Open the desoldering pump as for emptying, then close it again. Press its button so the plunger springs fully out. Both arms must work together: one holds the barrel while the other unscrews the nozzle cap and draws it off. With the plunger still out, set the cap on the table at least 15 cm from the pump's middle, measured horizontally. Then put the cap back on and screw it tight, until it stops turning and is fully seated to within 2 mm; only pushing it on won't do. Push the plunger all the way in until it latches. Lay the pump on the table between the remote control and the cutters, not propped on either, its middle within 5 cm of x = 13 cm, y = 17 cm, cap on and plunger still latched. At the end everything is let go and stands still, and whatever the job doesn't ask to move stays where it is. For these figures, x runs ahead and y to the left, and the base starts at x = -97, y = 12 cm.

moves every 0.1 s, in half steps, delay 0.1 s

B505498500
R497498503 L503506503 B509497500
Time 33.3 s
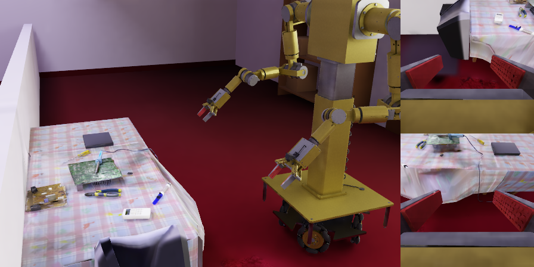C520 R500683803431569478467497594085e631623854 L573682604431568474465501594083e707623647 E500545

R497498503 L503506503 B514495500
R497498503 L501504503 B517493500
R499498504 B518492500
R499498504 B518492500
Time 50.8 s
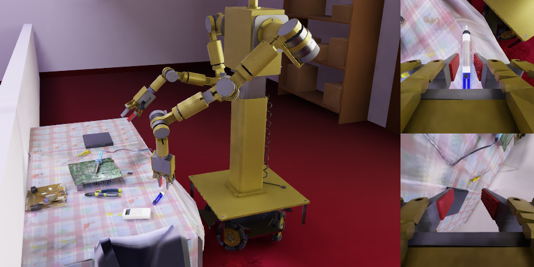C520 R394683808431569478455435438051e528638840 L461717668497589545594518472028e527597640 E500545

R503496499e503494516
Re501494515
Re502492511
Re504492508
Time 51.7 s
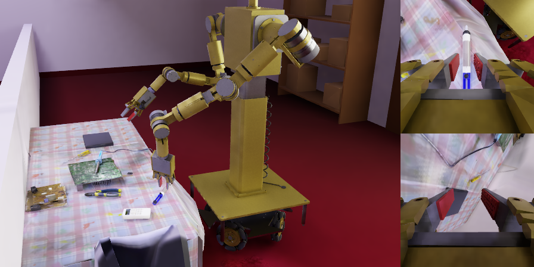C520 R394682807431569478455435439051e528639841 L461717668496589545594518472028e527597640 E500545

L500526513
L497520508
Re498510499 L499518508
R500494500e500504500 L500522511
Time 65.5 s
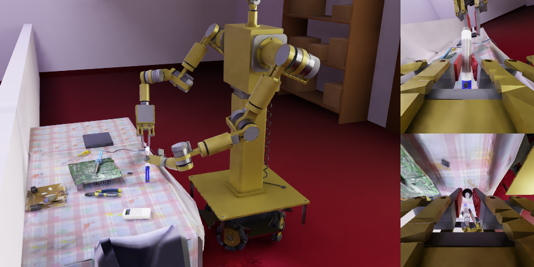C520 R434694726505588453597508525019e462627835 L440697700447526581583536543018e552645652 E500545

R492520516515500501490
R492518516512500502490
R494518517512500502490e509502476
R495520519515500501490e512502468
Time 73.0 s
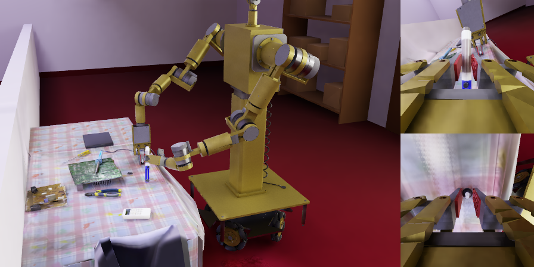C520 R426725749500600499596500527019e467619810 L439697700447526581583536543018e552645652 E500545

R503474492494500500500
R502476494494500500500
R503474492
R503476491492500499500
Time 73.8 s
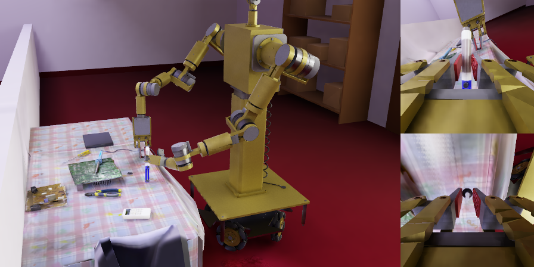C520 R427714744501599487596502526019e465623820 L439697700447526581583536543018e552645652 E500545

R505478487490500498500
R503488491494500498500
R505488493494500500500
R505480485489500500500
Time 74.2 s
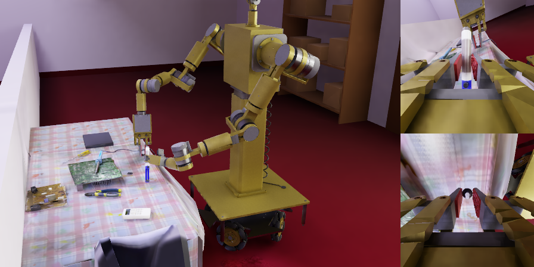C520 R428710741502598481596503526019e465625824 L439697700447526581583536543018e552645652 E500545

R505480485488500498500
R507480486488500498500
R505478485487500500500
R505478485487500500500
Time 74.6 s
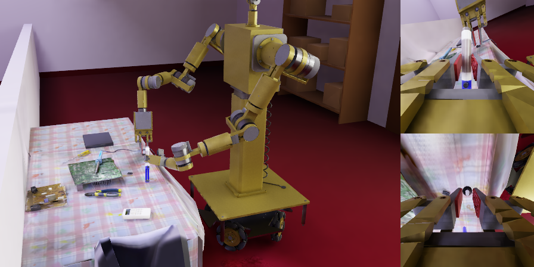C520 R430706738503596473596504526015e465627827 L439697700447526581583536543018e552645652 E500545

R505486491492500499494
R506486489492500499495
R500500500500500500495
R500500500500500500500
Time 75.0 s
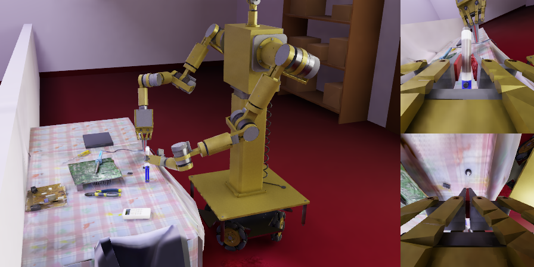C520 R431703736503594467597505526000e466629830 L439697700447526581583536543018e552645652 E500545

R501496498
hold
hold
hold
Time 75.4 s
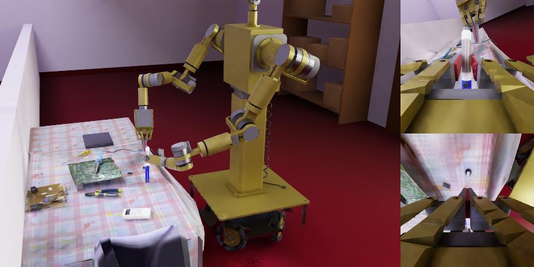C520 R431703736503594466596506526000e466629830 L439697700447526581583536543018e552645652 E500545

hold
R499512502508500501540
R497524501515500501540
R498526499516500502539
R499528502516500502519
R500518500511498500506
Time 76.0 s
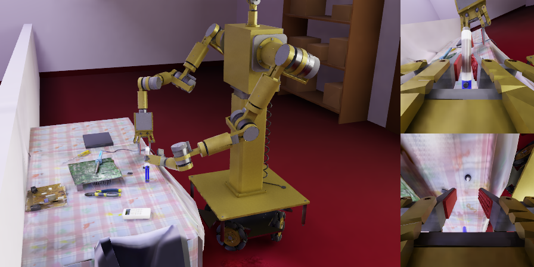C520 R431708737503597476597504525043e466626824 L439697700447526581583536543018e552645652 E500545

R498516499511498500500
R497522501515500501500
R500526500515500501500
R497526501515500501500
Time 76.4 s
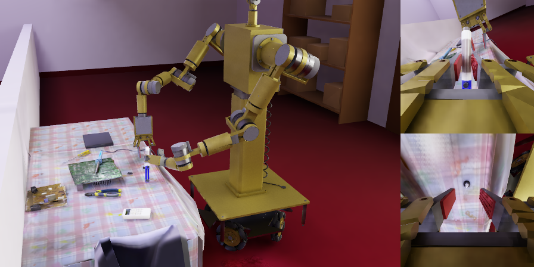C520 R430713738503599486597501526045e466622816 L439697700447526581583536543018e552645652 E500545

R498516499510500502500
R501514498
R500518500504498501500
R499520502506498500500
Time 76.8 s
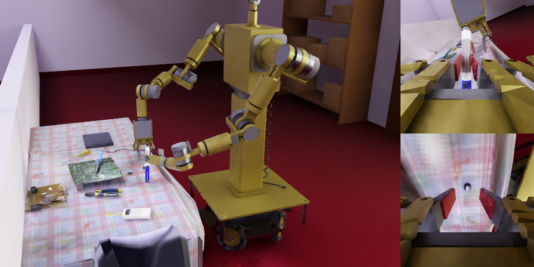C520 R430717738502600492597500526045e468618809 L439697700447526581583536543018e552645652 E500545

R500516500
R500514500504500501500
R500514500
R501510498503500499500
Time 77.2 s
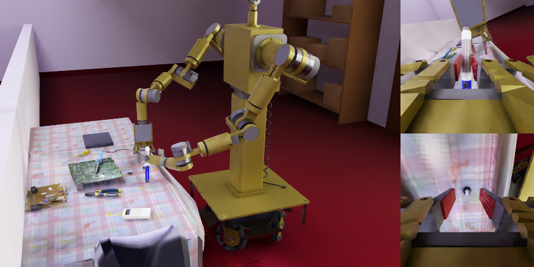C520 R430720738502600495597500526045e469615804 L439697700447526581583536543018e552645652 E500545

R500510500e505486481
R501508498
R501510498
R500510500
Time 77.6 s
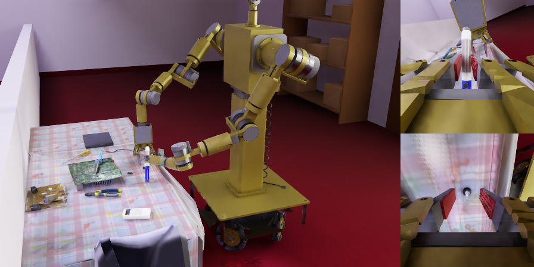C520 R430723738502600496597499526045e470613801 L439697700447526581583536543018e552645652 E500545

R500506500
R500506500
R501506498
R500506500
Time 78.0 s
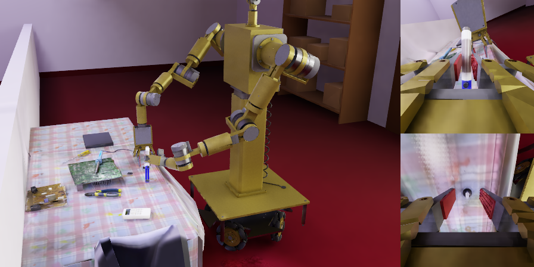C520 R430724739502600497597499526045e471612800 L439697700447526581583536543018e552645652 E500545

R500506500
R500506500
R500504500
R500504500
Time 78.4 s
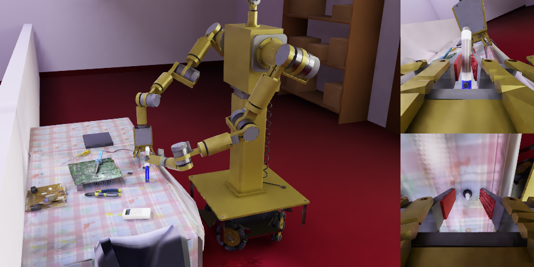C520 R430725739502600497597499526045e471611799 L439697700447526581583536543018e552645652 E500545

R501504498
R500506500
R500506500
R500504500
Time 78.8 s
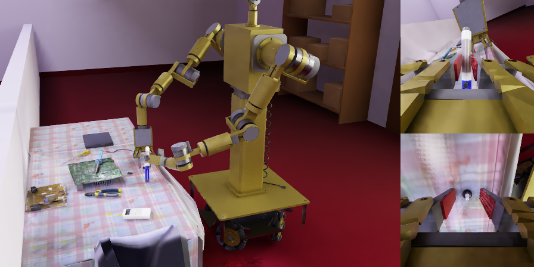C520 R430726738502600496597499526045e471611798 L439697700447526581583536543018e552645652 E500545

R500504500
R500506500
hold
hold
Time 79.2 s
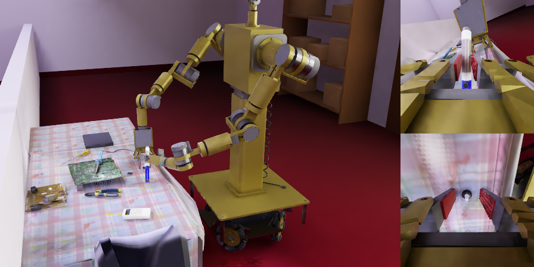C520 R430727738502600496597499526045e471610797 L439697700447526581583536543018e552645652 E500545

hold
hold
R500500500500500500494
R500500500500500500494
R500502500500500500488
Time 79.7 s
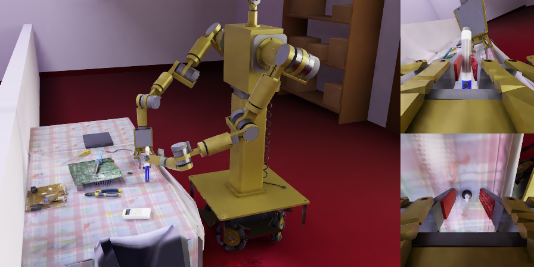C520 R430727738502600496597499526042e471610797 L439697700447526581583536543018e552645652 E500545

R500502500500500500488
R500500500500500500488
R500500500500500500488
R500500500500500500488
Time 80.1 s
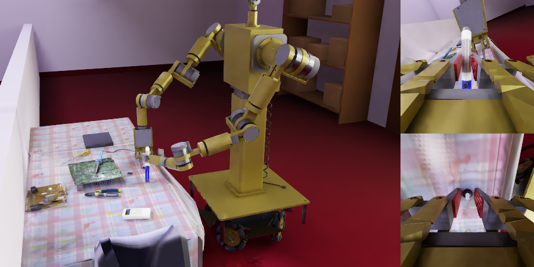C520 R430727738502600496597499526023e471609797 L439697700447526581583536543018e552645652 E500545

R500502500500500500489
R500502500500500500490
R500500500500500500494
R500500500500500500494
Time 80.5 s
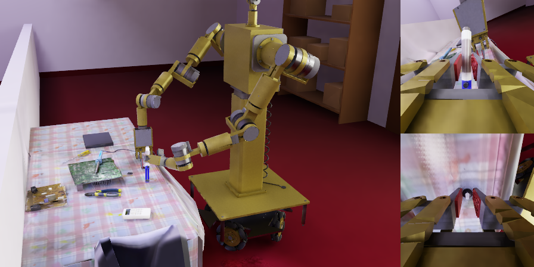C520 R430727738502600496597500526019e471609797 L439697700447526581583536543018e552645652 E500545

R500500500500500500494
R500502500500500500504
hold
hold
R501488498498500499500
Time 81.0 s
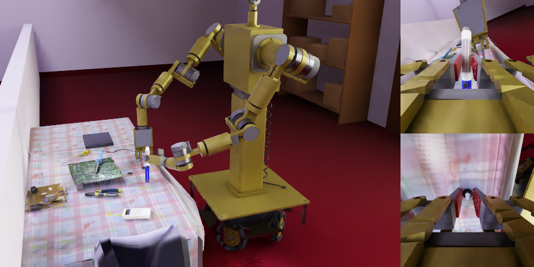C520 R430727738501600496597500526019e471610798 L439697700447526581583536543018e552645652 E500545

R501476496496500501500
R501474498494500500500
R501476498
R501474498496500501500e497524525
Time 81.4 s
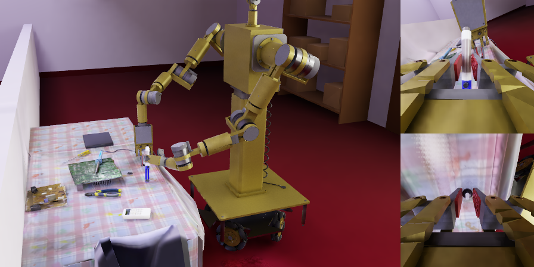C520 R430722737502600493597500526019e468615806 L439697700447526581583536543018e552645652 E500545

R501476496494500500500e501526526
R504480495492500499500
R503476491490500498500
R503476492488500498500
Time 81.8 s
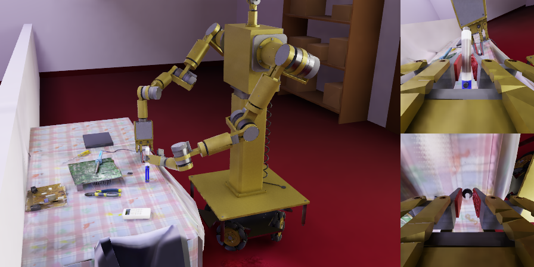C520 R431717735502599487596502527019e467619811 L439697700447526581583536543018e552645652 E500545

R503474491488500498500
R505476491489500500500
R502482494492502499500
R504482495490500498500
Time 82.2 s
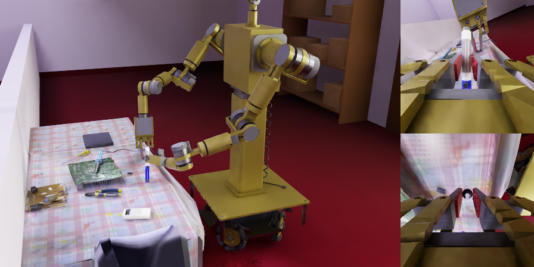C520 R432711733503598479596503526019e466623818 L439697700447526581583536543018e552645652 E500545

R503476491487500500500
R503476491487500500500
R504476489487500500500
R506476489488500498500
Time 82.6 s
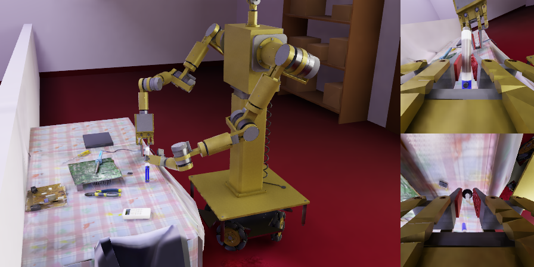C520 R432706731503596471596505526019e465626823 L439697700447526581583536543018e552645652 E500545

R505482493490500498500
R503482492490500498500
R505478491488500498500
R505476491487500500500
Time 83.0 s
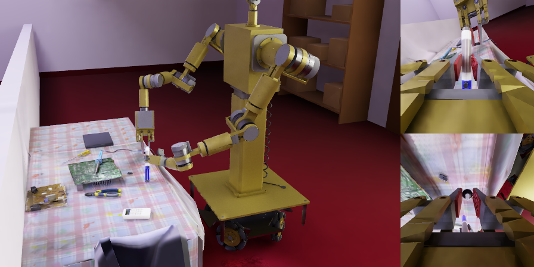C520 R433702729505593463596505526019e466628828 L439697700447526581583536543018e552645652 E500545

R505476491487500500500
R506476489487500500500
R503482492490500498500
R503482492490500498500
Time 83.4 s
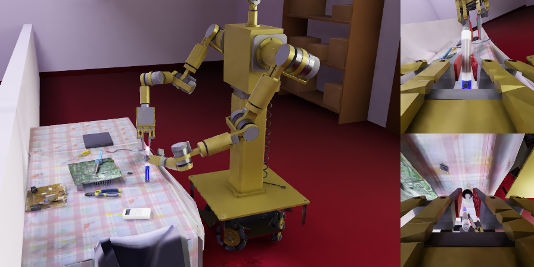C520 R434697727505589455597507525019e466630832 L439697700447526581583536543018e552645652 E500545

R503476491487502500500
R506476489487500500500
R505476491488500498500
R506474489488500498500
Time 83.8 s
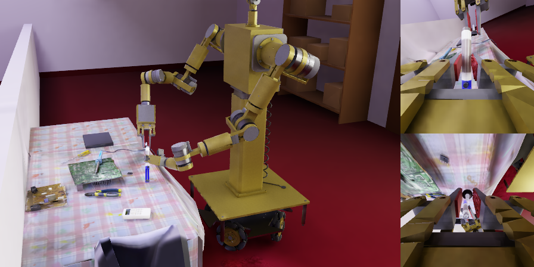C520 R435692724505584447597509524019e468633836 L439697700447526581583536543018e552645652 E500545

R505482493490500498500
R503484491489500500500
R505480487487500500500
R507478486485500499500
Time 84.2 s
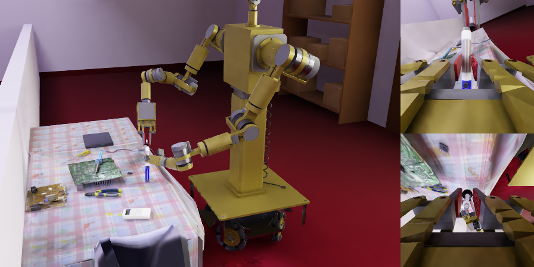C520 R436687722506579440597510523019e469635838 L439697700447526581583536543018e552645652 E500545

R505478485485500499500
R504484489490500498500
R503496491
R503502491
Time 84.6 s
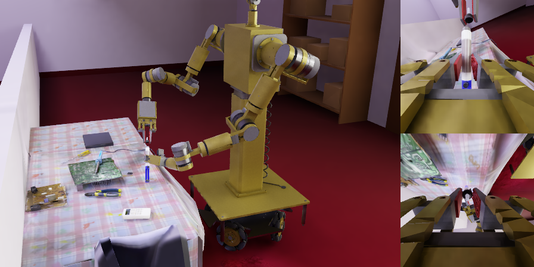C520 R437684719507574433597511522019e471637840 L440697700447526581583536543018e552645652 E500545

R503504492498500499500
R503502491
R503502492498500499500
R501500492
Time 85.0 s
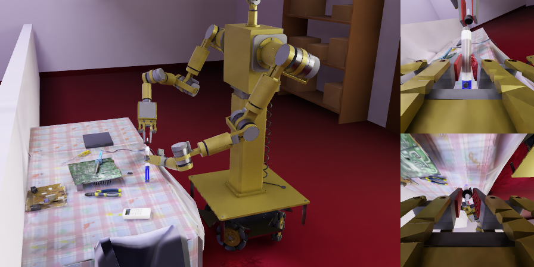C520 R438684717507573432597511522019e471637840 L439697700447526581583536543018e552645652 E500545

R502502494497500501500
R502502494
R502502494
R502500494498500499500
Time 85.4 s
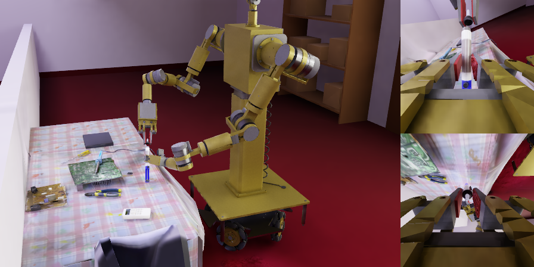C520 R438685716507572431597512522019e472638839 L439697700447526581583536543018e552645652 E500545

R501502496
R501502496
R501502496
R501502496498500499500
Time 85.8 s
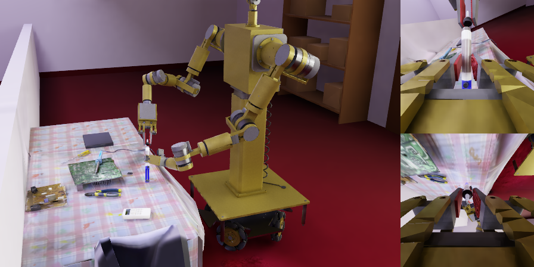C520 R438685715507572431597512521019e472638839 L440697700447526581583536543018e552645652 E500545

R501500496
R501500496
R502502494
R502502494498500499500
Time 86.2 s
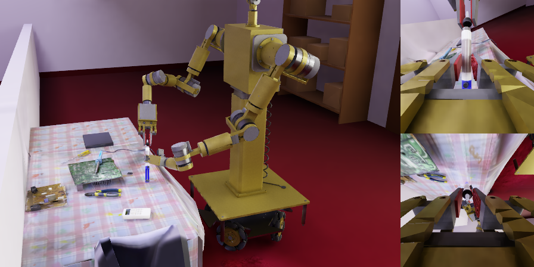C520 R438685714507571430597512521019e473638838 L440697700447526581583536543018e552645652 E500545

R501500496
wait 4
R501502498
R499502496
R499502496
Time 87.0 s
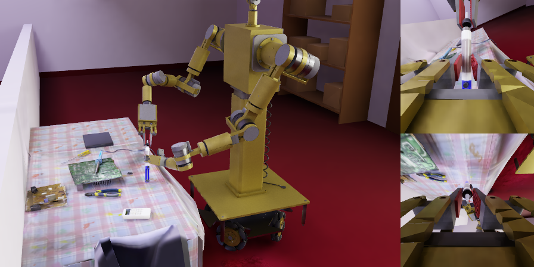C520 R438685713507570429597512521019e473638838 L440697700447526581583536543018e552645652 E500545

R499502496
R502504494
R502504494
R499502496
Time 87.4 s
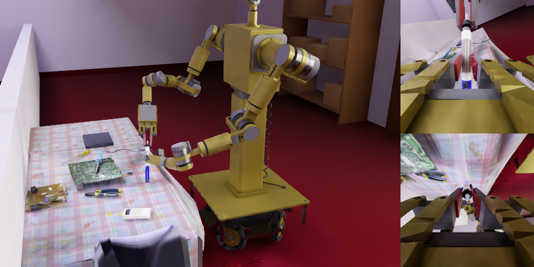C520 R439686712507570429597511521019e473638837 L440697700447526581583536543018e552645652 E500545

hold
hold
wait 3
R499504497
R499504497
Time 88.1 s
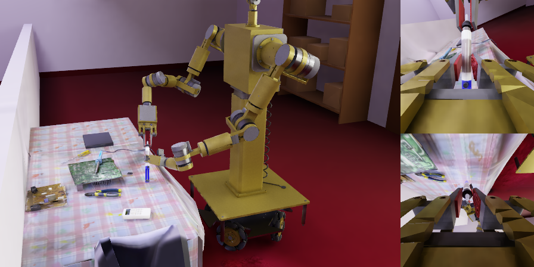C520 R438686712507570429597511521019e473638837 L440697700447526581583536543018e552645652 E500545

R499502497
R499504497
R501504496
R501504496
